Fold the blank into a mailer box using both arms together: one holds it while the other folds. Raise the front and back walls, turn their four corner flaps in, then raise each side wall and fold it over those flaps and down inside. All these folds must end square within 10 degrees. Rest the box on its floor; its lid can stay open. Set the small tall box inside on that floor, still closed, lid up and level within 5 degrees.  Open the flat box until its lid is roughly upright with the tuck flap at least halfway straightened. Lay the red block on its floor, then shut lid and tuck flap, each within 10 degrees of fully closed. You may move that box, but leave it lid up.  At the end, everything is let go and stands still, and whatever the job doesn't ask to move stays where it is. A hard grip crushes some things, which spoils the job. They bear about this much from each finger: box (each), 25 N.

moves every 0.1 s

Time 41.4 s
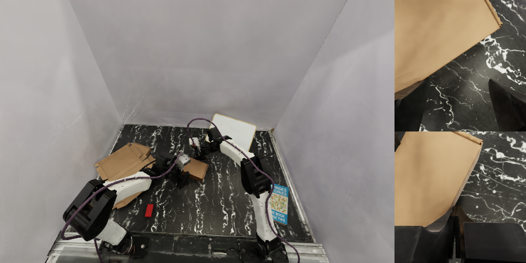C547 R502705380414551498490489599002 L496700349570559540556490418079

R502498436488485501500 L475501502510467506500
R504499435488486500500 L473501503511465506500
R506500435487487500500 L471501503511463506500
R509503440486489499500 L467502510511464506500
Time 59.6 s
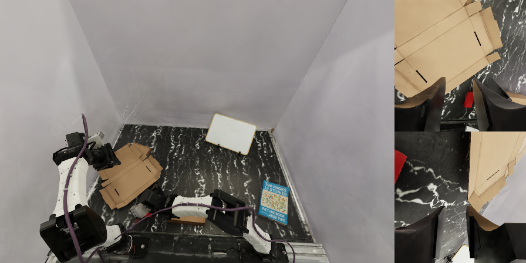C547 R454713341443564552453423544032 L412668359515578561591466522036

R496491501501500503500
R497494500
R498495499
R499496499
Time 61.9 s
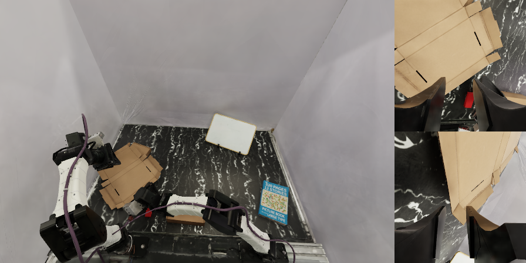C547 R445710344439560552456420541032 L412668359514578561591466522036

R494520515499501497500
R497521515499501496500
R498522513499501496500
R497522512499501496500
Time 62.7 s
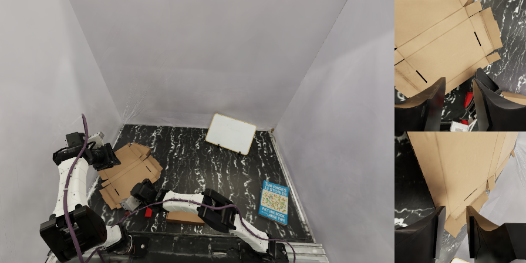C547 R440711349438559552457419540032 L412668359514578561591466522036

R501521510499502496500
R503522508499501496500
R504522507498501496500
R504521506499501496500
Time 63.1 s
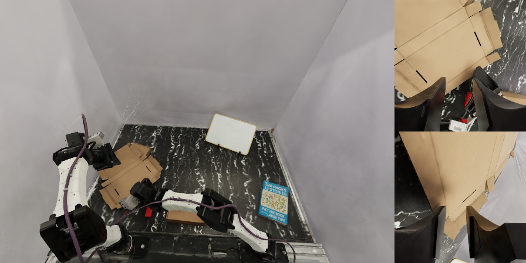C547 R439711349439559552457419540032 L412668359514578561591466522036

R504521507499502497500
R504521506499502497500
R504521506499502497500
R504519506499502497500
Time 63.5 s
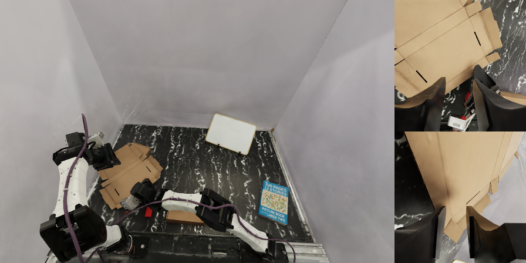C547 R439715350440561552455420541032 L412668359514578561591466522036

R504512504
R502502503
R500496501
R499495500
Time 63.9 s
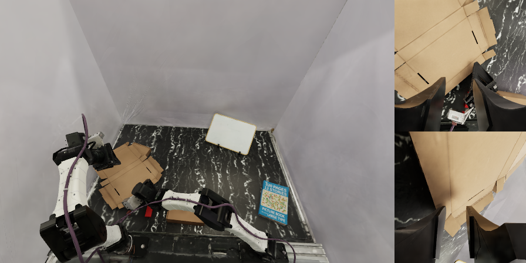C547 R440718351441562552454422542032 L412668359514578561591466522036

R499495500
R500496499
R500497499
R501498499
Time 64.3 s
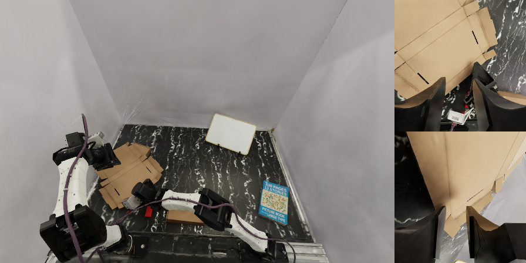C547 R440717351441562553455421542032 L412668359514578561591466522036

R501498499
R500498499
R500498499
R500498499
R500498499
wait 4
R502495499
R503492498
R507486494
R512480491500500501500
R517478487
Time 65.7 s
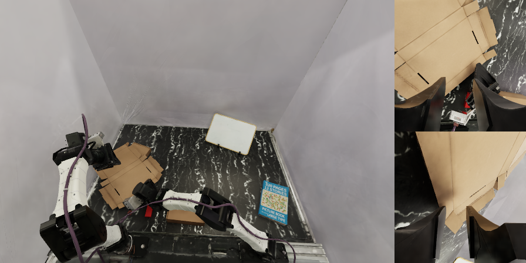C547 R443716350443563553454422543032 L412668359514578561591466522036

R518479485
R513484485501500503500
R508492485501499503500
R504498487501499503500
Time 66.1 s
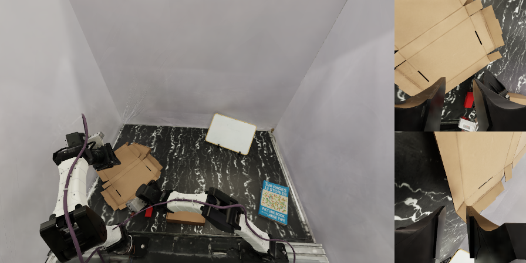C547 R449713347443563553454423543032 L412668359514578561591466522036

R504500489501499503500
R503498492501499504500
R500496494501499504500
R496494495502499505500
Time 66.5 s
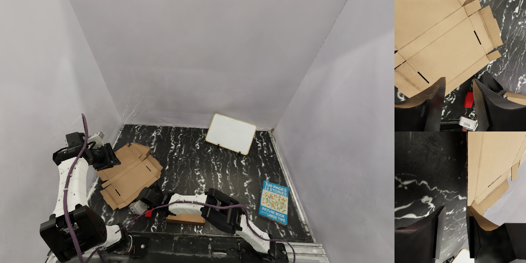C547 R451717345444565552452424544032 L412668359514578561591466522036

R495494496502499505500
R496495496501499504500
R496497495501499503500
R496496496501499503500
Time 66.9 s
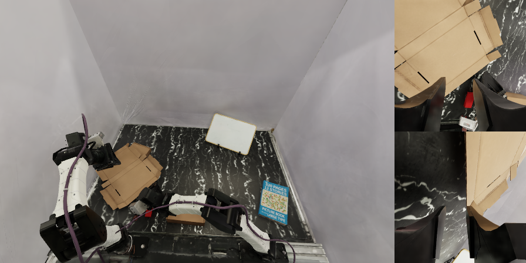C547 R451717345444564553453423543032 L412668359514578561591466522036

R496495496501499503500
R496495496501499503500
R496496496501499503500
R496496496501499503500
R497496496501499503500
R498496497
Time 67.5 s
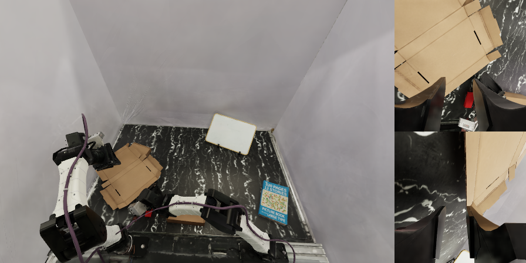C547 R450717344442563553454422543032 L412668359514578561591466522036

R499495499
R499494501
R499495501
R500497501
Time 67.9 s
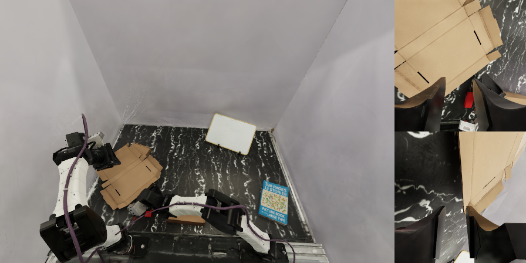C547 R449715344441561553456421542032 L412668359514578561591466522036

hold
R502503500
R501503500
R502503500
R501502500
R501502500
R501502500
R501502500
R501502500
R500503501
R499504502
R498507505
R496509507
R495510508
R493510507
R490511508
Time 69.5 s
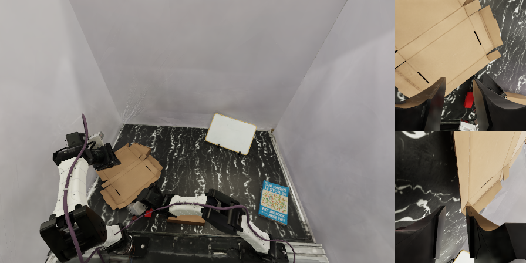C547 R449714344440560553457420542032 L412668359514578561591466522036

R489512510
R488516513499499497500
R489518515499499496500
R490519517499499495500
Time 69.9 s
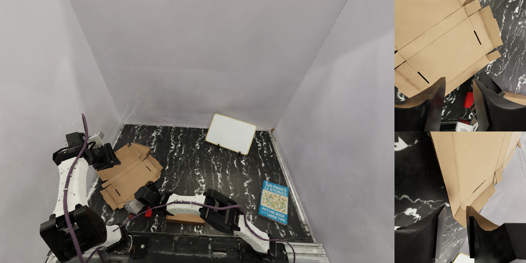C547 R445713346439558554458419541032 L412668359514578561591466522036

R493519516498499495500
R494520513498499495500
R494519511498498495500
R493519509498498496500
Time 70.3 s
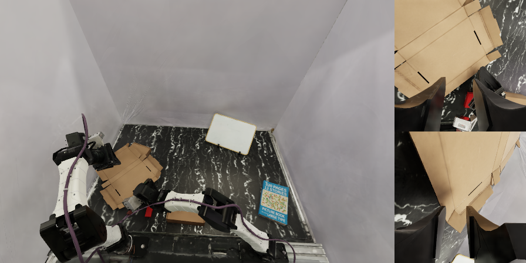C547 R443712349440558555458419541032 L412668359514578561591466522036

R493519509498498496500
R494519509498498496500
R496519509498498496500
R498520508498498496500
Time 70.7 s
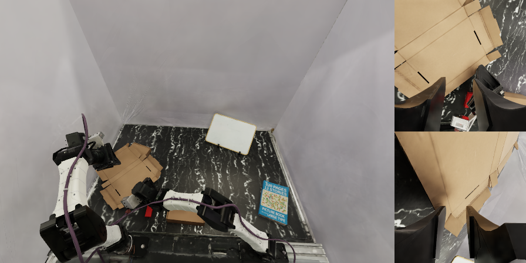C547 R441712351440558554458419541032 L412668359514578561591466522036

R499520506498498496500
R499520505498498496500
R498520505498498496500
R498519505498498496500
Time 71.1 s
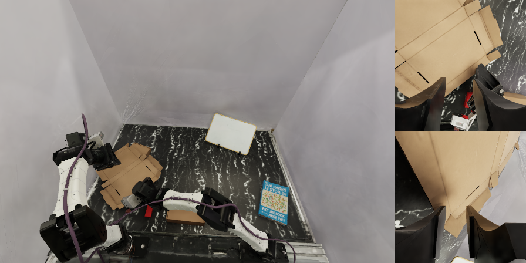C547 R441713351440559554458419541032 L412668359514578561591466522036

R500518505499499497500
R502513503499499497500
R501505501
hold
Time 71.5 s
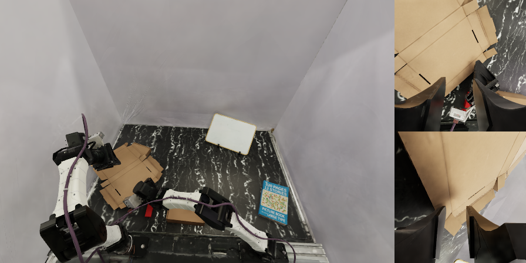C547 R441718353442562553455421542032 L412668359514578561591466522036

R499498499
R499497499
R499497499
R499498499
R499498499
R499498499
R499498499
R499498499
R499498499
R500497498500500501519
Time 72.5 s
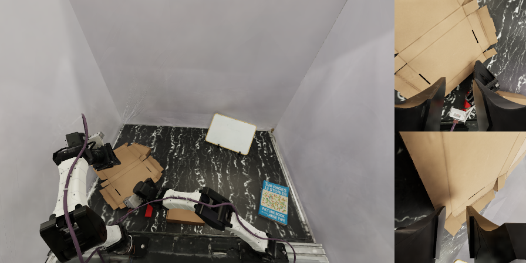C547 R441718353442562553454421542032 L412668359514578561591466522036

R502496496500500502519
R506494493500500501514
R511493490
R515489487
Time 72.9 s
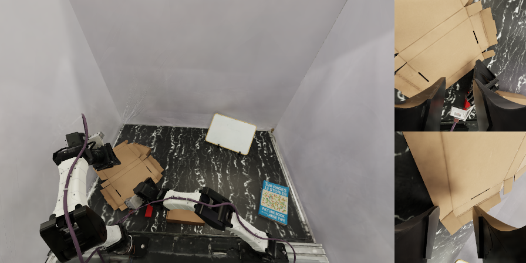C547 R442719352442562553454422542050 L412668359514578561591466522036

R516485487
R511483488500501503500
R505483489501501504500
R503482491501501505500
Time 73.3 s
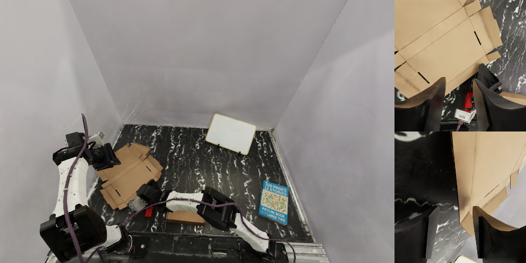C547 R447719349444564552452424543050 L412668359514578561591466522036

R502485493501501505500
R501488495501501505500
R500489497501501505500
R500492497501501504500
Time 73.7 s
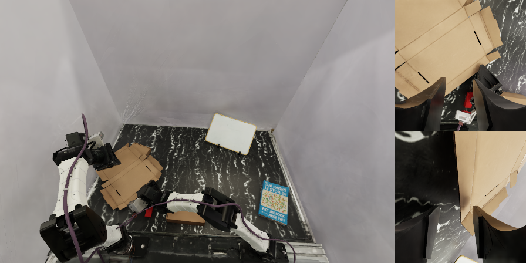C547 R447719349443564552452423542050 L412668359514578561591466522036

R500495497501501503500
R500495497501501503500
R501495497501501503500
R501495496500501503500
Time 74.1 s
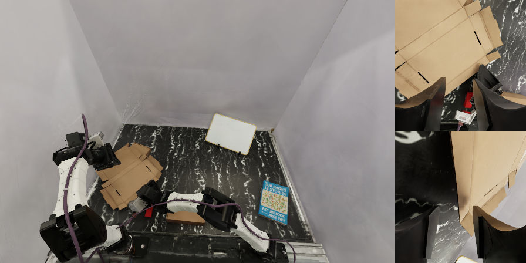C547 R447719349442563552453422542050 L412668359514578561591466522036

R501496496
R501496496
R501496496
R501495497
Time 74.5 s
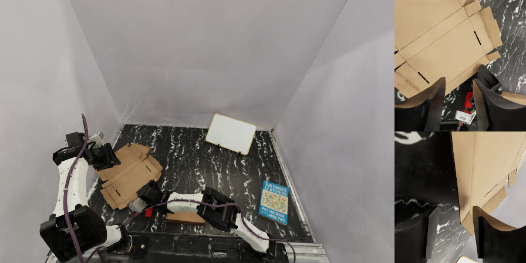C547 R447719349442562552454422542050 L412668359514578561591466522036

R501495497
R501496497
R501496498
R500496499
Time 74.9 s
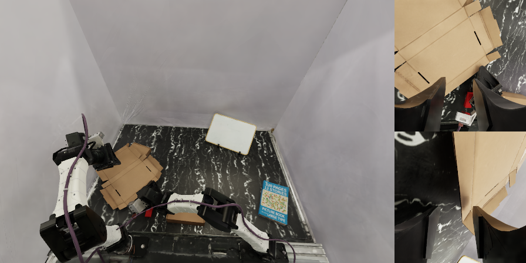C547 R447719348441562552455421543050 L412668359514578561591466522036

R500496501
R500496502
R500496502
R500497502
R500498501
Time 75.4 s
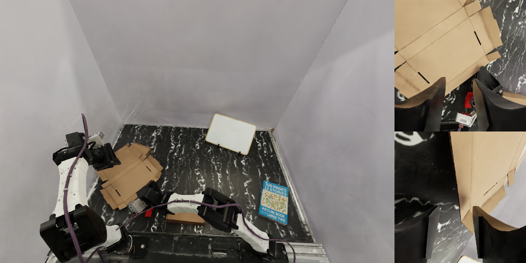C547 R447719348441561552456421542050 L412668359514578561591466522036

hold
hold
hold
hold
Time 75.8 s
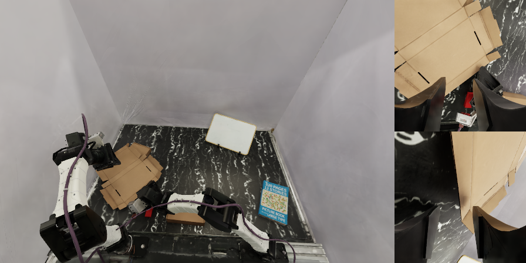C547 R447719347441562552455421543050 L412668359514578561591466522036

hold
R500499502
R499499502
R498500503
R496502505
R493503507
R490504510
R489508510500500498500
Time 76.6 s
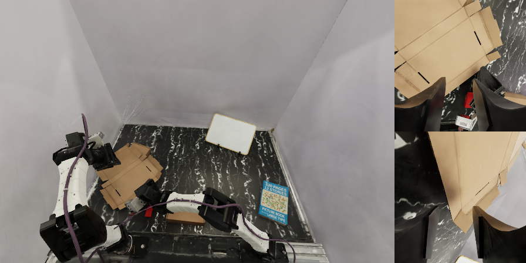C547 R444714349439559553458419541050 L412668359514578561591466522036

R493516508500500496500
R498526508499500494500
R502534508498500493500
R501534510498500493500
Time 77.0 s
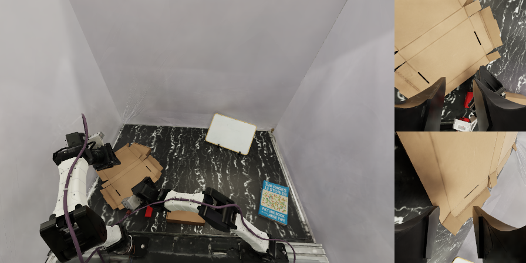C547 R441712350438558553459419541050 L412668359514578561591466522036

R501530510498500494500
R500527510499500495500
R500526509499500495500
R500527507498499495500
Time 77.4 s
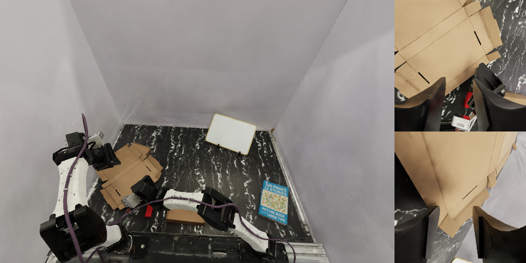C547 R440712352439558554459418541050 L412668359514578561591466522036

R501528506498499495500
R504530505498500495500
R503529505498500495500
R503529504498500496500
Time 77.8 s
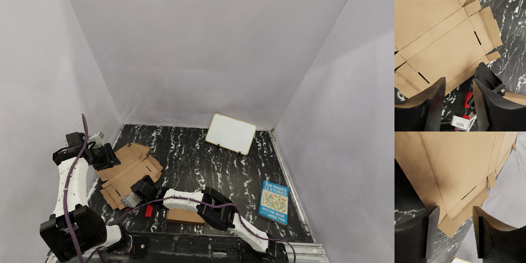C547 R440712352439558554458419541050 L412668359514578561591466522036

R503529504498499496500
R503527504498499496500
R502519503499499497500
R500507501
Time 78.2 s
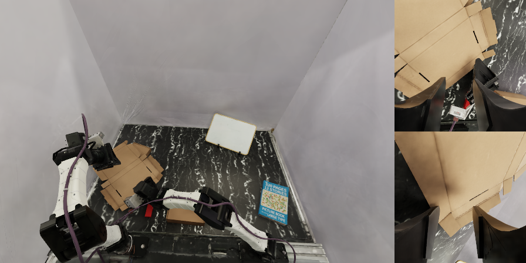C547 R442719353442562553455421542050 L412668359514578561591466522036

R498498499
R499498499
R499498499
R499498499
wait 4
R500497499
R500495499
R503493496
R506490494500501501500
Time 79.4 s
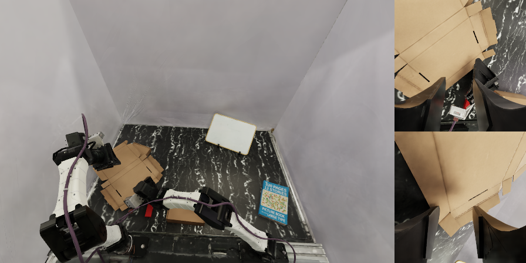C547 R442719353441562553455421542050 L412668359514578561591466522036

R509490491
R512491490
R514491490
R512492491
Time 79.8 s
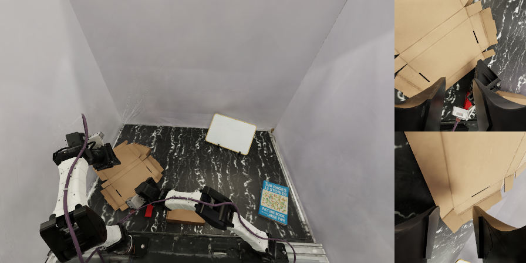C547 R444719352441561553455421542050 L412668359514578561591466522036

R509492492
R506493493
R505495494
R505496494
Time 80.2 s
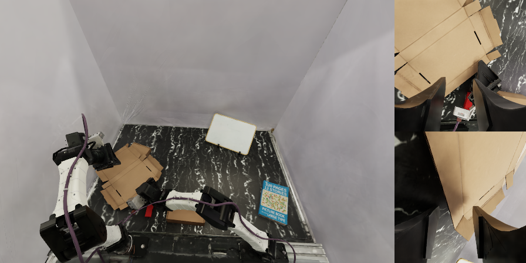C547 R445719352441561553455421542050 L412668359514578561591466522036

R505497494
R505497494
R505497493
R505497493
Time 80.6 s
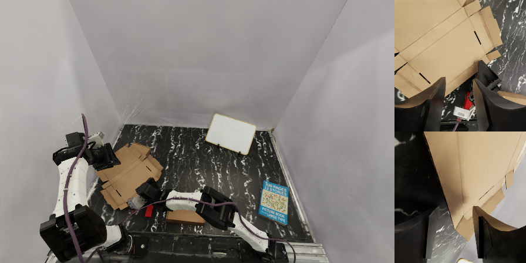C547 R445719352441560553456420541050 L412668359514578561591466522036

R505497493
R505497494
R504497495
R502497497
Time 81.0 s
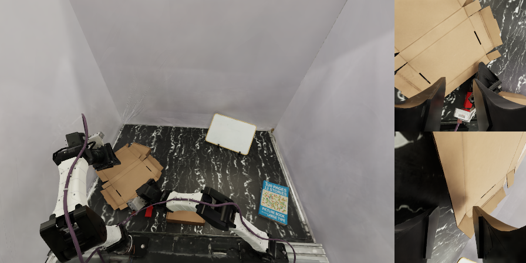C547 R446719351441561553456421542050 L412668359514578561591466522036

R502497499
R501497500
R500497501
R500497502
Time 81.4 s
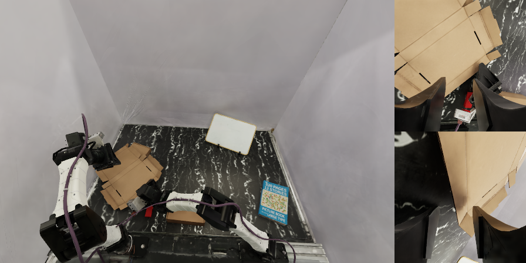C547 R446719350442562553455421543050 L412668359514578561591466522036

R499497502
R499497502
R499497502
R499497501
R499497501
R499497501
R499498501500499500472
R499498501500499500472
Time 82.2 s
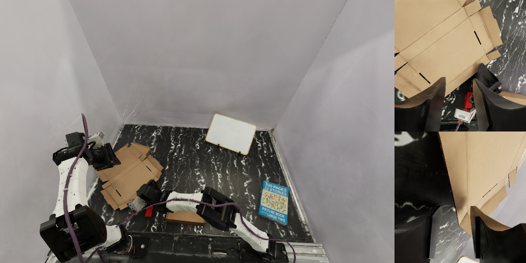C547 R446719350442562553455422543033 L412668359514578561591466522036

R498498502500499500480
R497498503
R494497505
R491497507
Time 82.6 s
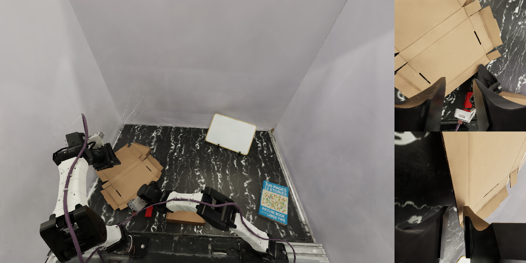C547 R446719350442563553455422543023 L412668359514578561591466522036

R490496507
R489500507
R491507506
R492510505
